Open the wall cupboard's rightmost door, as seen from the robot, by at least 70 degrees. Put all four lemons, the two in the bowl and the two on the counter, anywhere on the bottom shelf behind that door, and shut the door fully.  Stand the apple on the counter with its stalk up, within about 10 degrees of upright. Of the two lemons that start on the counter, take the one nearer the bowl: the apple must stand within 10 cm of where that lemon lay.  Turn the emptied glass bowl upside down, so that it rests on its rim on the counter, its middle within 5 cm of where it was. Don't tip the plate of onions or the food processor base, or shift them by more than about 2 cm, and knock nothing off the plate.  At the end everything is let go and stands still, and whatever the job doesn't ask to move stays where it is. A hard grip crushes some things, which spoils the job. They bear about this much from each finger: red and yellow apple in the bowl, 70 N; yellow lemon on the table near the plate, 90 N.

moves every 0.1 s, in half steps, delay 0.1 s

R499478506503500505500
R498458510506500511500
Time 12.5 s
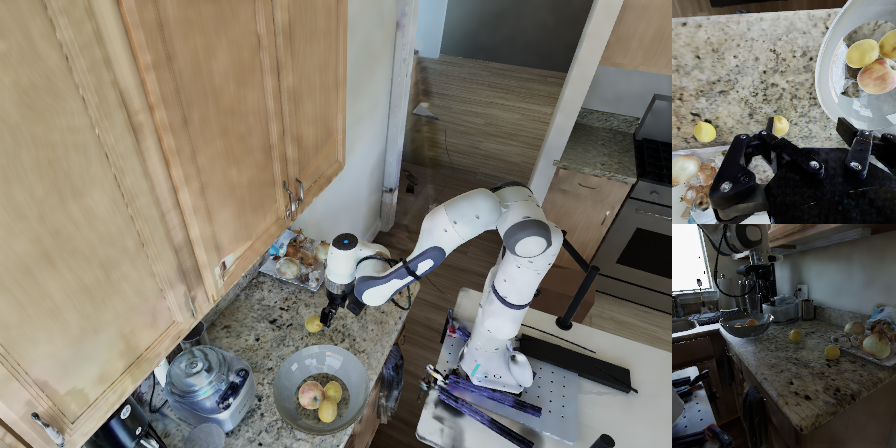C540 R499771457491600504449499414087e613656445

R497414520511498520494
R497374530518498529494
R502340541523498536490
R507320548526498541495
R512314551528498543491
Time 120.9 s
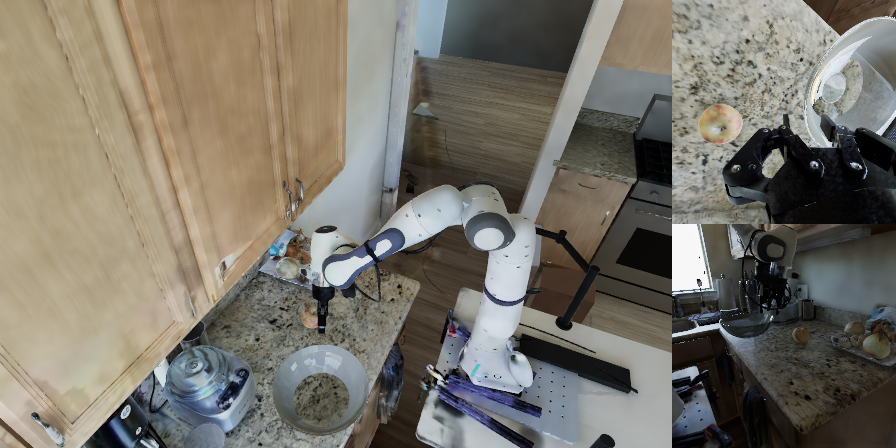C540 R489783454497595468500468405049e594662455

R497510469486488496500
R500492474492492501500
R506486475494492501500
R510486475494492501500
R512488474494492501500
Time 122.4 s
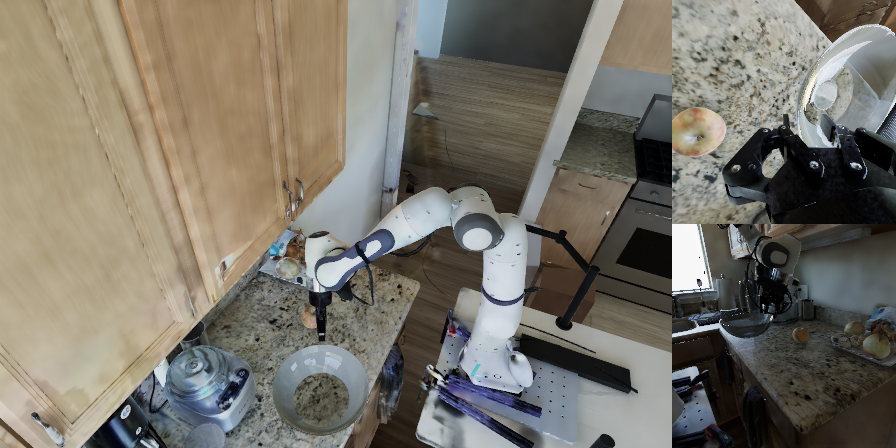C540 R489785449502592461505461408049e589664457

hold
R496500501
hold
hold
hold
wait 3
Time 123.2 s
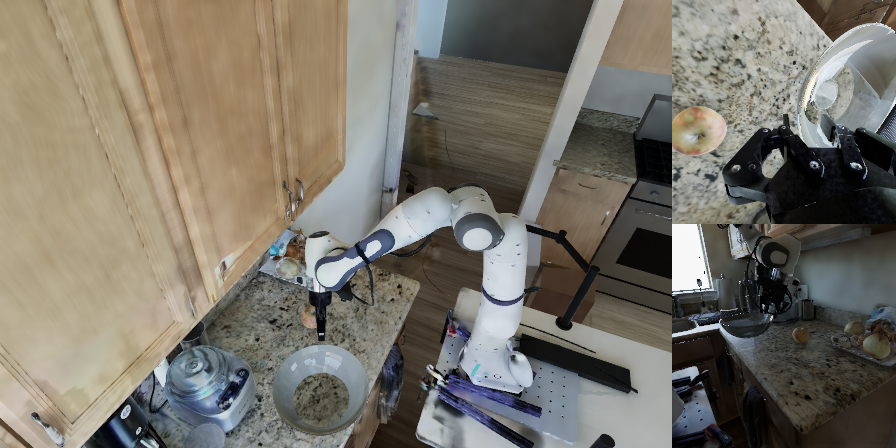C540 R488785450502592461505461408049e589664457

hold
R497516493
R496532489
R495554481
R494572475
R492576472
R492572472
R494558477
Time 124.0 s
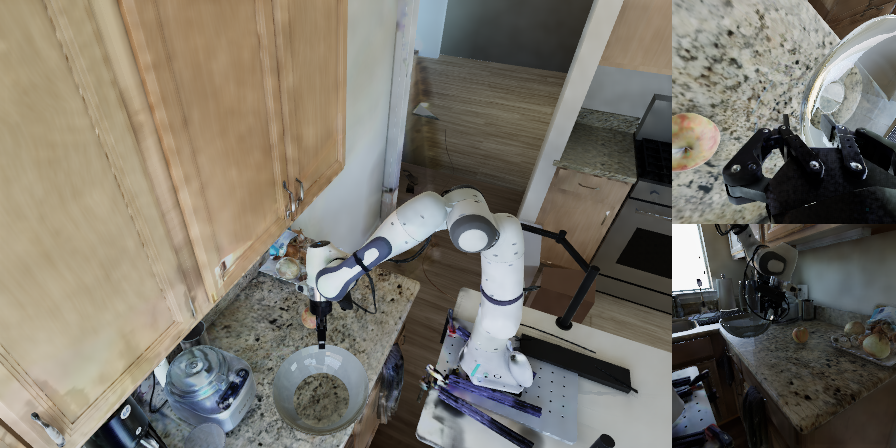C540 R489794447501593462504462408049e586666458

R493544483
R492528489
R493516493
R493508495
R493506495
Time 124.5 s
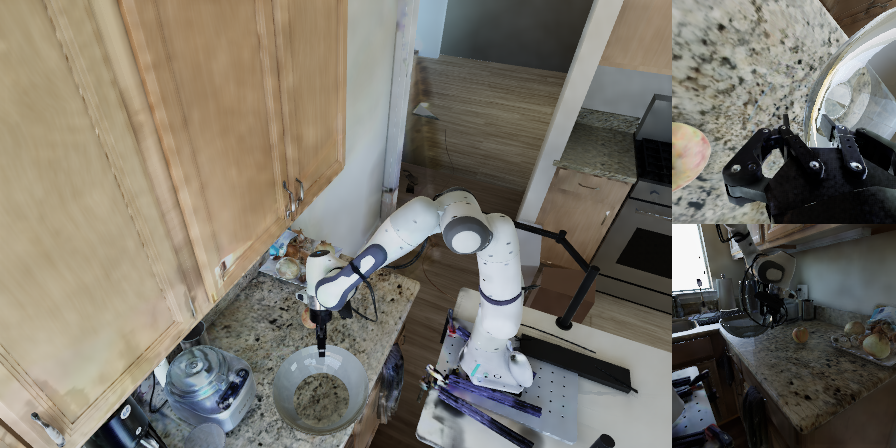C540 R488800445502592462504462408049e582668458

R493506495498498500460
R493506495498498500460
R493506495498498500460
R492506497500498500463
R492504501500498500472
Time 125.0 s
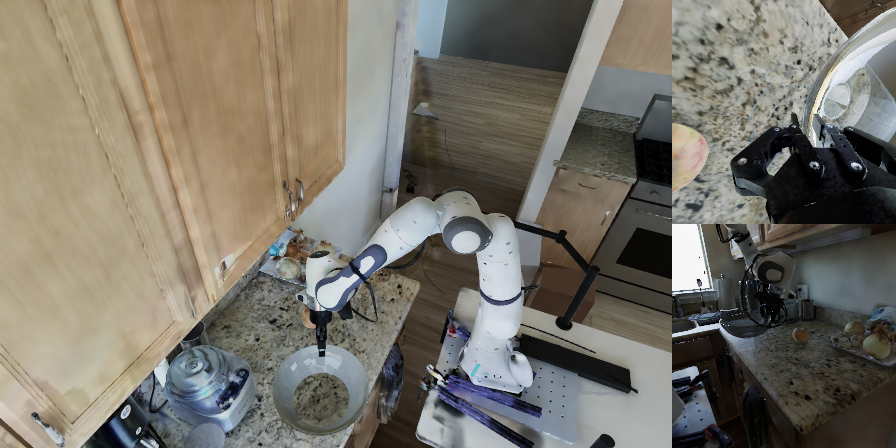C540 R489801444502592462504462408022e582668458

R492500501500498500483
R493500503500500500493
R495500503500500500494
R497500504500500500494
R497500504
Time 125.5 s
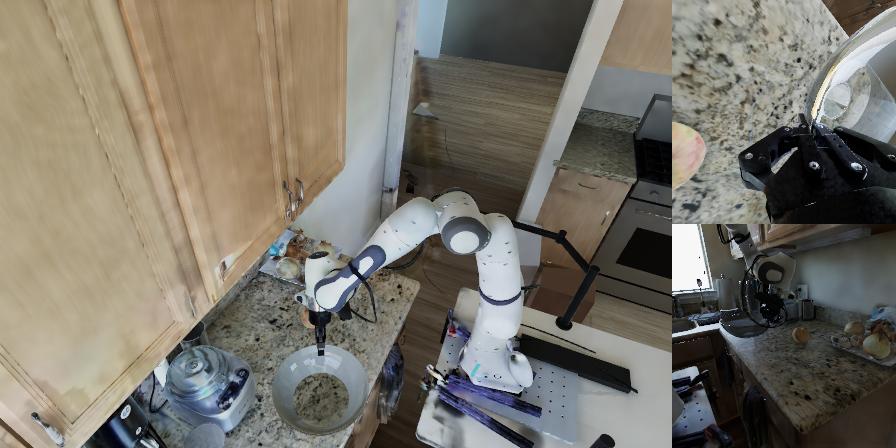C540 R488801443502592461505461408006e581669459

hold
hold
hold
R501500504
R501500504
R501500504
R501500504
R501500504
R504500503
R504500503
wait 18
R504478501512500500494
R502456500526500500494
R503420494546500501493
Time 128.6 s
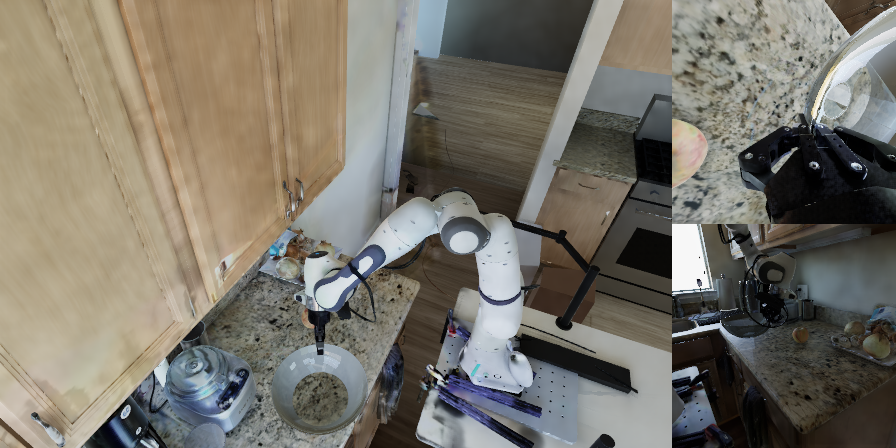C540 R487800444502593463505463407006e582668458

R502390484560502503493
R505364470568504507493
R508350461570506507493
R504342462569504509493
R495338467567500511494
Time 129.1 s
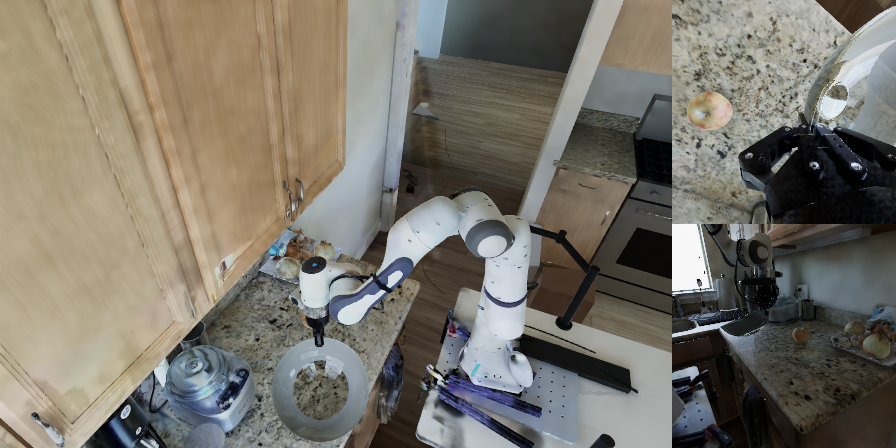C540 R487783441502600502509502400005e591662449

R473344481565492514494
R447344492560484518494
R431350501558478519494
R424358506555474521494
R427368511555472523494
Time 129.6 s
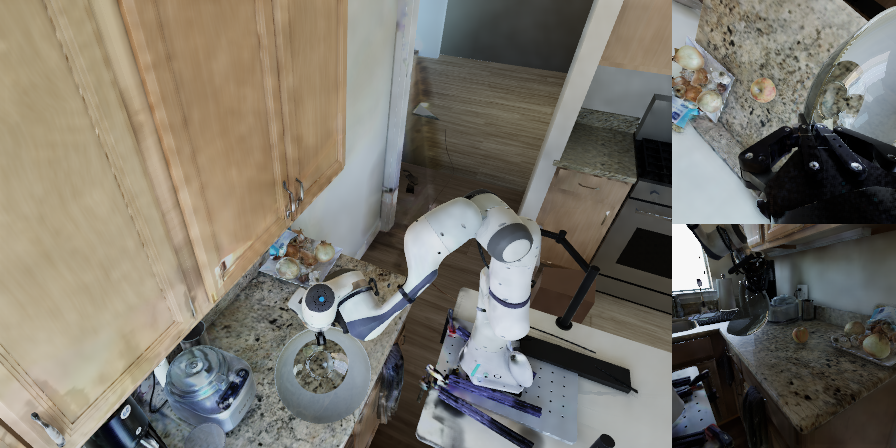C540 R485763443493589545519545413005e598660443

R430376509555470525494
R441386505554470527494
R449394502556470529494
R462404496556472533494
R475414494557472535494
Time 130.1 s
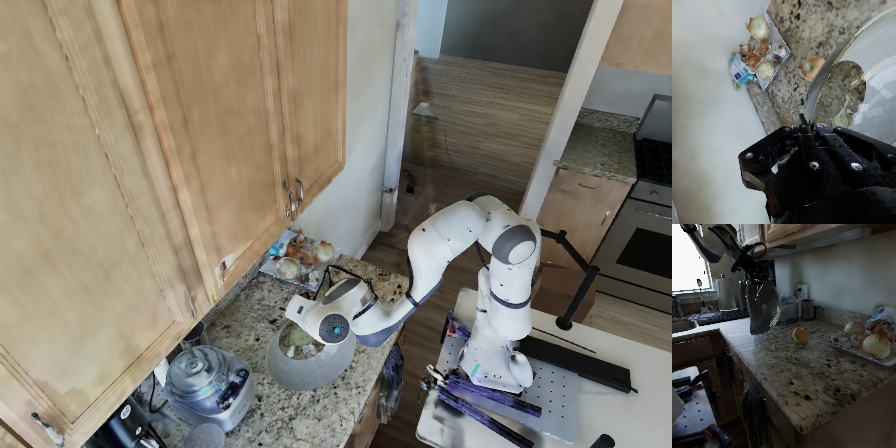C540 R475749448472565570528576441005e598660441

R485434492551478534494
R491448493544482531494
R494470489528488525494
R494486487517494519494
R506488460516498517494
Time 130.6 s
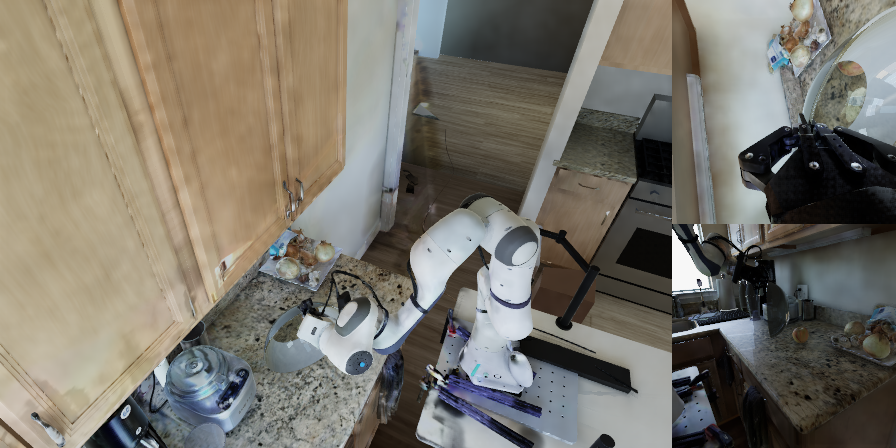C540 R473748450454540579523592467006e598660440

R522496437516500517494
R542500403523500520494
R555504381527500522494
R564512366530500525494
R569518361530498525494
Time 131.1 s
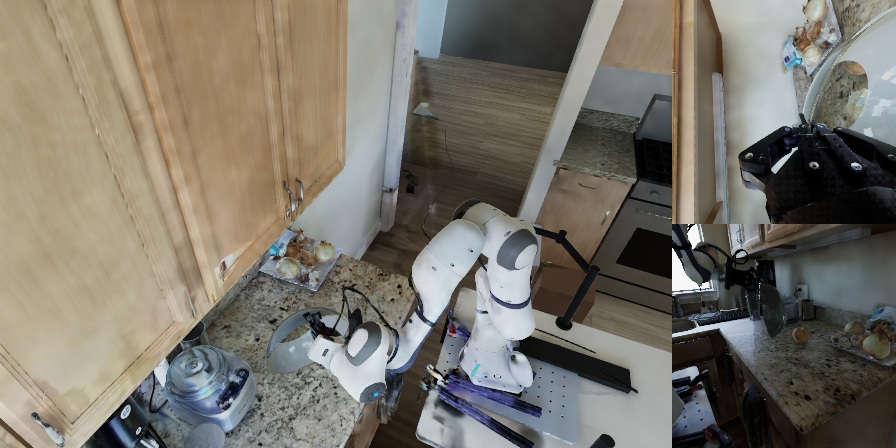C540 R481748437450522584513598482005e594663435

R566526363530498525494
R564532366531498523494
R559542370529500521494
R555550369527502520494
R553562373525502520494
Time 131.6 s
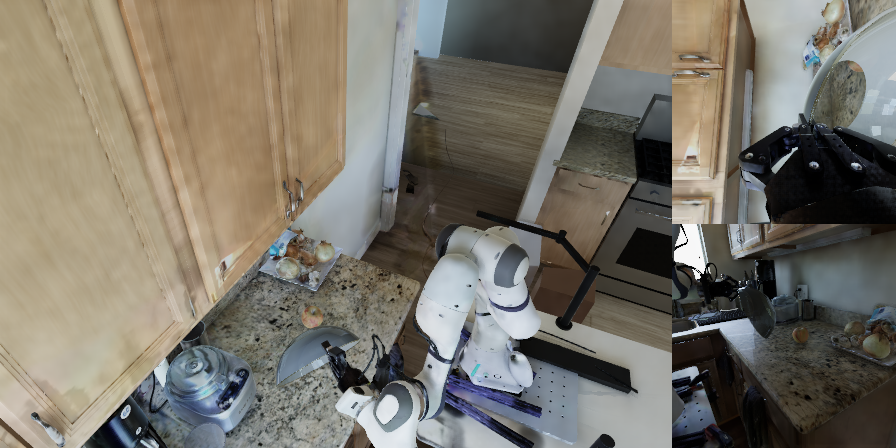C540 R493752418447498584500600502005e585670424

R550574376525502520494
R541572395520502515494
R532570414514502512494
R515558442505502507494
R504546462
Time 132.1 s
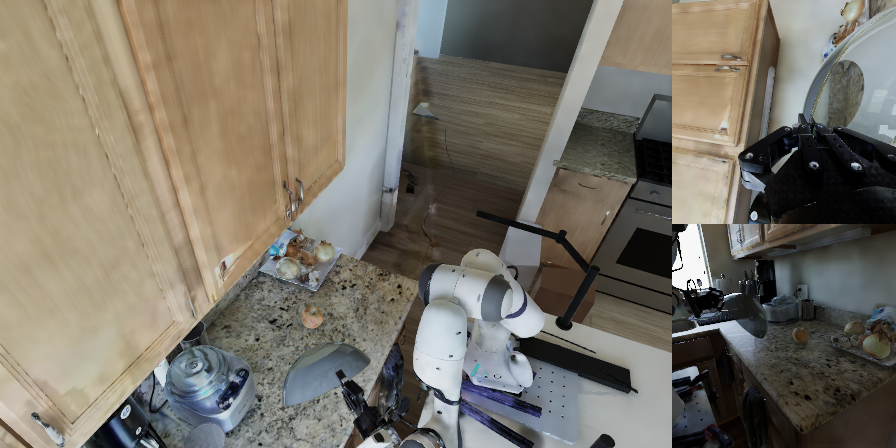C540 R502759400447476581488597521006e575685410

R498536475494504501494
R495530483490502498494
R497530483490502498494
R498530486492502497494
R502528488492502497493
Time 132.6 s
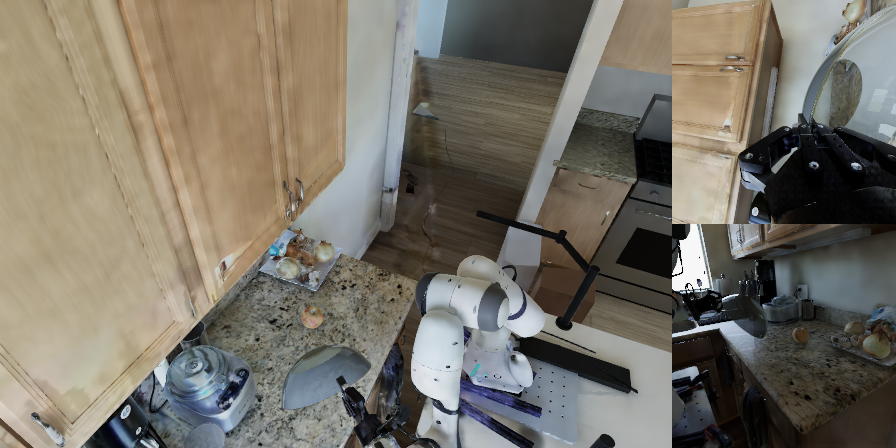C540 R502761398448475582487597521006e574689407

R503524494492502497493
R504516501494502497493
R503512507
R503508509
R504506511
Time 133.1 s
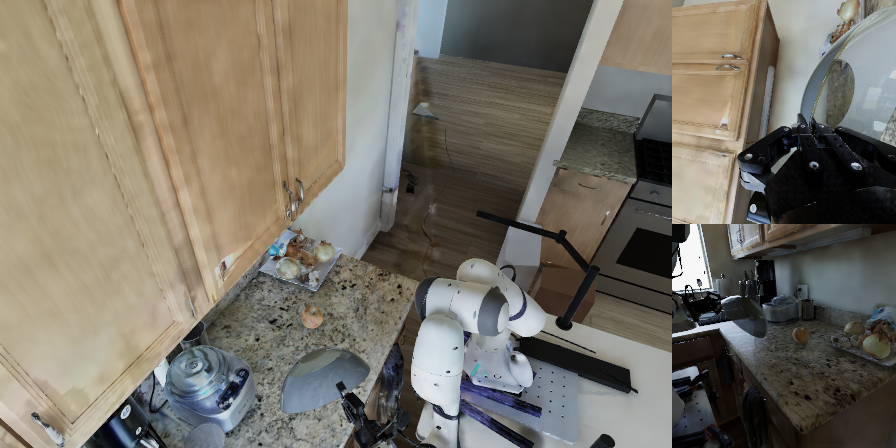C540 R502763396447477582488597519008e574690405

R504504511
R505502509
R503502509
R513518492494500497514
R522532477491500494507
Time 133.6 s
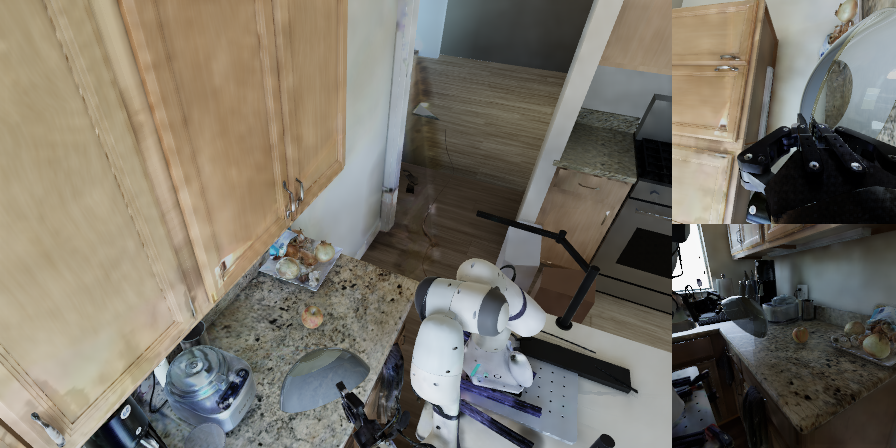C540 R502764396448478582488598519008e573691405

R533556457485498490529
R542550442491500493521
R542552438491500493540
R540550441491500493531
R532552452491502493540
